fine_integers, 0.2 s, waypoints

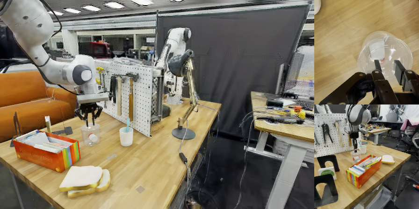R 645 195 116, -1 0 -100, -89 45 1, 26. Camera 161 -475 481, 83 46 -31, 50 -87 4
64492,19456,11597,16361,-26731,-110,2569

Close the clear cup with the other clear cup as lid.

64469,19363,11630,16386,-26710,-70,5957
